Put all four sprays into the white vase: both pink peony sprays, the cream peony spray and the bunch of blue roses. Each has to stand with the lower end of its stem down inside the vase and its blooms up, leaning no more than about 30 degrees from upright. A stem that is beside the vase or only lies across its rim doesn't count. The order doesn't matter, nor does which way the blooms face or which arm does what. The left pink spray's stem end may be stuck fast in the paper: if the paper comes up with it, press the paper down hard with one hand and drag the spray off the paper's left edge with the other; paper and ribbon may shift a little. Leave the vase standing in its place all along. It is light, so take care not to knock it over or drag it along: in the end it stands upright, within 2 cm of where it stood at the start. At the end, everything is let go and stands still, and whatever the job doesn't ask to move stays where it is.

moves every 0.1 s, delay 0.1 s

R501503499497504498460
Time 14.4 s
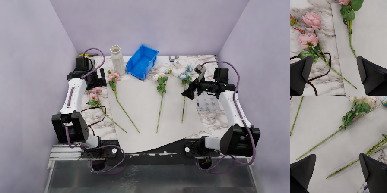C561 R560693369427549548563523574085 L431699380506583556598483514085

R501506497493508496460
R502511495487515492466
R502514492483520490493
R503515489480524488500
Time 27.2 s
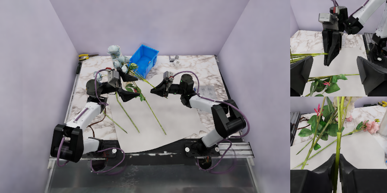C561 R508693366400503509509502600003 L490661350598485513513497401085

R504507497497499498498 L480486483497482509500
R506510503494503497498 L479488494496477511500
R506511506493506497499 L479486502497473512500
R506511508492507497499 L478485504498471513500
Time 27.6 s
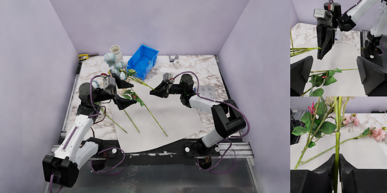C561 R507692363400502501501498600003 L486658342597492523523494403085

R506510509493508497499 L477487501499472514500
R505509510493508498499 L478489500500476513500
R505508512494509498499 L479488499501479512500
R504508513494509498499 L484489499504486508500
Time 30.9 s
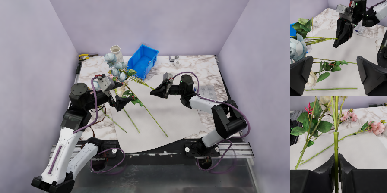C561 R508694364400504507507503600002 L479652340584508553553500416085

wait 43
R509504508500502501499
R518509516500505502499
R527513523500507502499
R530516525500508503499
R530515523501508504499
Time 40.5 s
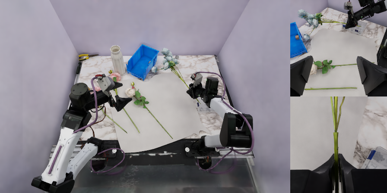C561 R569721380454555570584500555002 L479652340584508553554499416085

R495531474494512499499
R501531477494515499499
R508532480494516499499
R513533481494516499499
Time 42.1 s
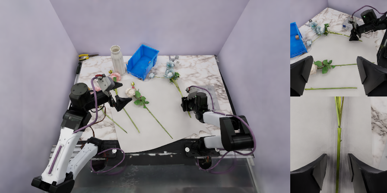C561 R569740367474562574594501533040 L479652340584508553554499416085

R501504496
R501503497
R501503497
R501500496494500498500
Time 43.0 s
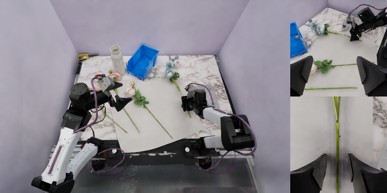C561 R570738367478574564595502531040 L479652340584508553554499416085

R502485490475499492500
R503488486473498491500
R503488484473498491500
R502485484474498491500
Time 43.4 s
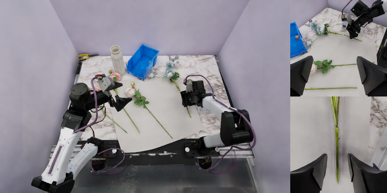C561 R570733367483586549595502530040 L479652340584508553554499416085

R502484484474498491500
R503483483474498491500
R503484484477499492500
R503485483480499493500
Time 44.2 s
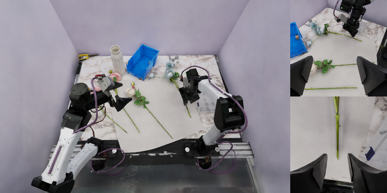C561 R571728363494599516595501531040 L479652340584508553554499416085

R499491499
R498491501
R498492501
R499495500
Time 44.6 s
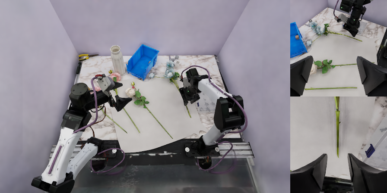C561 R571726363494599515595501531040 L479652340584508553554499416085

hold
hold
hold
hold
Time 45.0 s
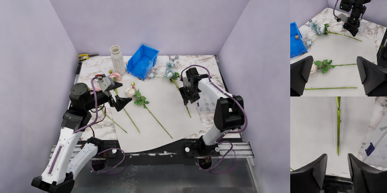C561 R571726362495599514595501531040 L479652340584508553554499416085

hold
R497508511500501501500
R494515521500502501500
R492525527500503501500
R491530530502504501500
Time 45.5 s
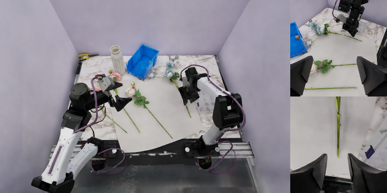C561 R570729365495599511595501531040 L479652340584508553554499416085

R492530524503503501500
R493527521505503501500
R495517517505502501500
R497509512505502501500
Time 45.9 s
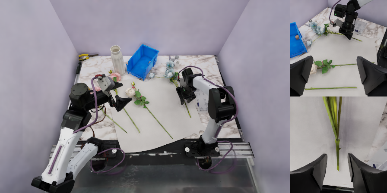C561 R569738370495599511596501529040 L479652340584508553554499416085

R498505507504502501461
R499503504503502501461
R499504502502502501474
R499504501
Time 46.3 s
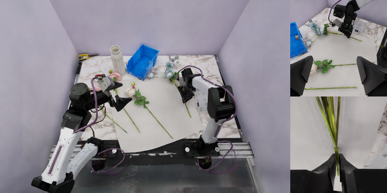C561 R569738371495599513596501529004 L479652340584508553554499416085

R500503501
R499504500
R499503500
R499503500
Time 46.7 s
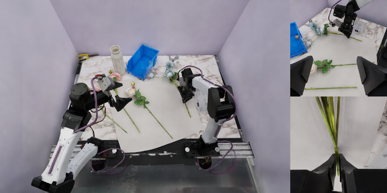C561 R569738372495599513596501528004 L479652340584508553554499416085

R498491499503500501498
R497480498505499502498
R495465497508498503498
R494450497510497504498
R493441496511496504498
R494440492510496504498
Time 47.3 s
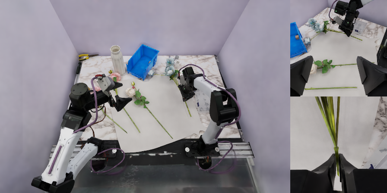C561 R568730372493597522596500529004 L479652340584508553554499416085

R494448492508496503498
R494454494506496503498
R495466497504496503498
R497476498503497502498
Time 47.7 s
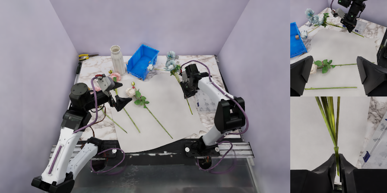C561 R567720370491596528595500531004 L479652340584508553554499416085

R497483498502497502498
R497485498502497502498
R497485499502497502498
R497485499502498502498
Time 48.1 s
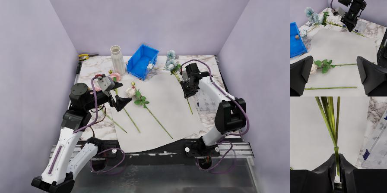C561 R567718370491596528595500531004 L479652340584508553554499416085

R497485500502498502498
R498488502502498501498
R499494502
hold
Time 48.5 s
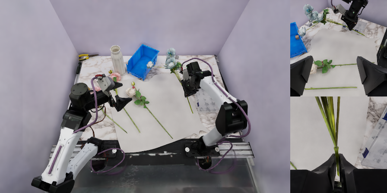C561 R566714370489595531595501532004 L479652340584508553554499416085

R500503499
R500503500
R500503500
R500503500
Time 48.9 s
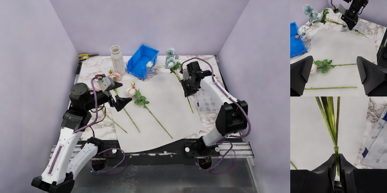C561 R566714370489595530594501533004 L479652340584508553554499416085

R500503500
R500503500
R500502500
R500502500
R500502500
R500502500
R500502501
R500502500
R500502500
R501502501
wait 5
R494493499505497503498
R487486498510494506498
R476474495517489511498
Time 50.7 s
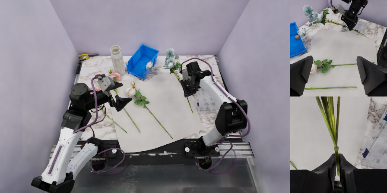C561 R565714370488595530594501533004 L479652340584508553554499416085

R466463492523485515498
R459454493528481518498
R456452495530480520498
R455455496530479520498
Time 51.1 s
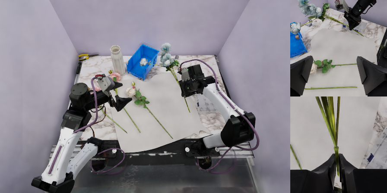C561 R556704367470583548588504547004 L479652340584508553554499416085

R454458496529479520498
R452462498527477521498
R450464498526475523498
R448471500524472524498 L506503508501504498500
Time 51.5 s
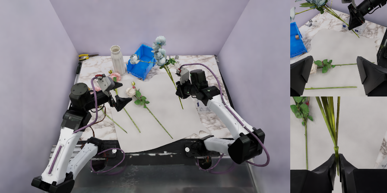C561 R544695365447563557577506564004 L479652340584508553554499416085

R447476499522470524498 L511506515502509495500
R445480498519467525498 L517510523503514493500
R444482497518465525498 L520517527501517491500
R444486496517464525498 L522517526502519490500
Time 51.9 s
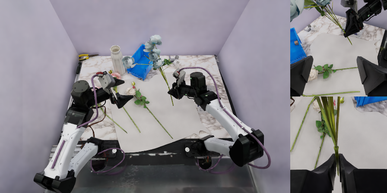C561 R531693366423542548557511582004 L482654347588503547547498412085

R445489494516464525498 L522511523504521489500
R449487491516465524498 L521506520507521488500
R453483490516467524498 L520505519507521488500
R463481488514472521498 L517503513508519489500
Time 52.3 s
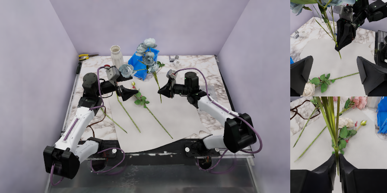C561 R516695368406522525528511595004 L489660357595494530530494405085

R471482487512477518498 L514502510507518490500
R483484487510484512498 L507500502506512493500
R491486488507489508498 L502499497504508495500
R496490490504493505498 L498497493503504497500
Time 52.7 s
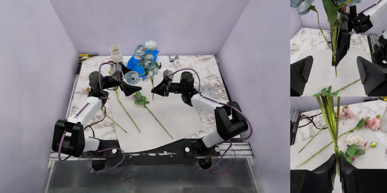C561 R509692367401507511511505599004 L493661361598485516516497401085

R498494491502495503498 L497500494
R499498493501497502498 L497506497
R499500494 L497509499496500501500
R500501494 L498510500495499501500
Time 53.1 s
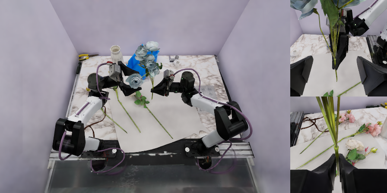C561 R509690366400505509509503600004 L493658360598482513514501401085

R500502495 L499509500496499501500
R500502497 L499507500497500501500
L499503500
L500500501
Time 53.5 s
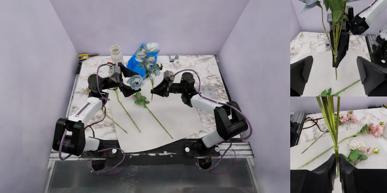C561 R509691365400504507507504600004 L492660360598484514514498401085

L500500500
hold
hold
L500498500
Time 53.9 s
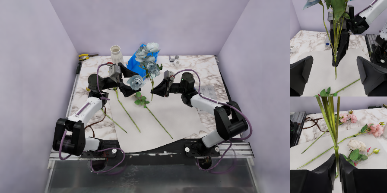C561 R509691365400504507507504600004 L492661360598484514514497401085

L500498500
L500498500
L500498500
L500498500
L500498500
L500498500
L500498500
L500498500
L500498500
L500498500
L511497503
L522497506
L535495509
L543497514
L544499517498496500500
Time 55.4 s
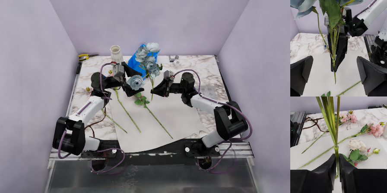C561 R509691365400504507507504600004 L500659359598484510510500401085

L542501519498495500500
L536500517498494500500
L532499516499495500500
L520500513499495500500
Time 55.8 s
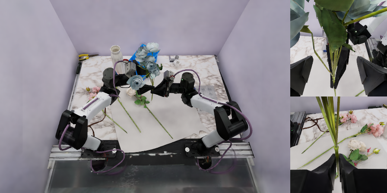C561 R509691365400504507507504600004 L512659362598484511511498401085

L512500510499496500500
L506501508500496501460
L505501506500497500460
L504500504500498500460
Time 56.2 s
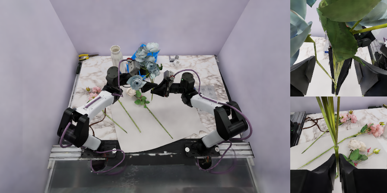C561 R509691365400504507507504600004 L513659364598484514514497401047

L505499503500499500460
L504499503501499500460
L503499503501499500468
L501500504501498500470
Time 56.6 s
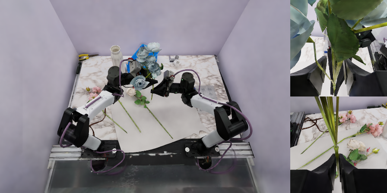C561 R509691365400504508508504600004 L515659363598485512512496401027

L499500505501498500474
L497499506501497500478
L497498506500497499483
L497498505499498499485
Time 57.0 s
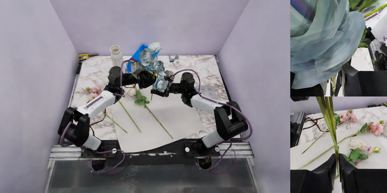C561 R509691365400505508508505599003 L516659363598485512512499401014

L497498505499498499487
L497498504499498499487
L497498504499498499487
L497498504
L497498504
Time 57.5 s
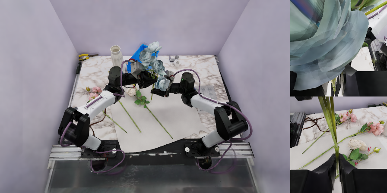C561 R509691365400505508508505599003 L516659363598485512512498401013

L498498503
L498498502
L499498502
L499498501
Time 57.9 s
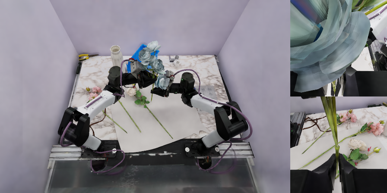C561 R509691365400505508508505600003 L515659363598485513513497401013

L499498501
hold
hold
R500499499501499500538
R500500499500499500538
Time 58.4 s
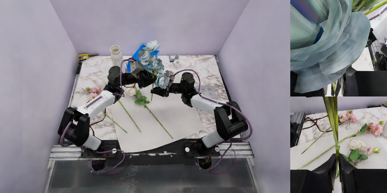C561 R509691365400504508508503600009 L515659364598484515515497401013

R500500499499499500531 L501499497
R500501502497502500500 L507502487501506501490
R500502503496502500500 L508502485501507502490
R500502503496502500500 L507502486501507501490
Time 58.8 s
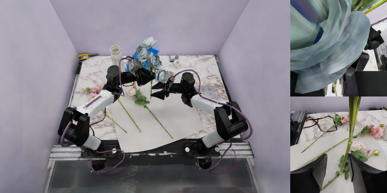C561 R508690364400504505505501600040 L513658368596483521520496402013

R500502503496502499500 L506502487501506501490
R515502502497502499500 L504502490501505501490
R530501501497502499500 L502502494500503501490
R550499500496503500500 L500502497
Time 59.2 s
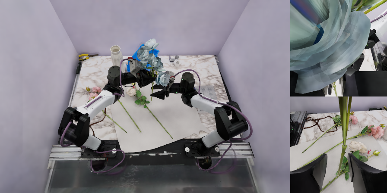C561 R510690364400504505505502600040 L515658365598484515515497401013

R564498498495504500500
R568493498489509502500 L491494504501494500490
R568489498483514505500 L482487509502488500490
R565486499477519507500 L467475516504479499490
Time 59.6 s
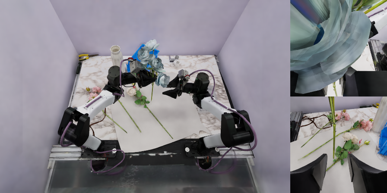C561 R528687366401502515515504599040 L515658364598484515515498401013

R564483501474522509500 L455465522505471499490
R559479505474522510500 L445462529505465499490
R556479507472523512500 L443465534504462499490
R550480510470522515500 L443467541503461499490
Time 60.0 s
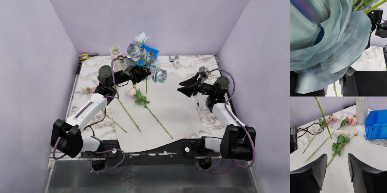C561 R551678367409498541540524589040 L502645368590479537540508408013

R545478514469522517500 L442468547503461499490
R541472517470523519500 L439467553503460499490
R540466521471524520500 L436466556503460499490
R541463523473525520500 L435465560503461499490
